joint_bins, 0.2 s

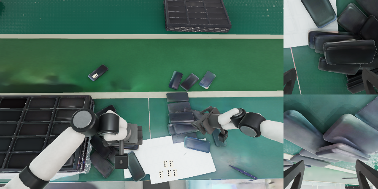R joints -65 53 -96 -97 -112 -15 0, 398 -156 62, 38 37 -85, -69 73 1, 70. L joints -4 73 -7 -141 -23 -52 -92, 302 180 139, -3 0 -100, 1 100 0, 89. Camera 187 128 754, 45 -3 -89, -4 -100 2

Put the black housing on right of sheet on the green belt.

125 132 122 125 117 132 135 197 128 128 128 128 128 128 128 253
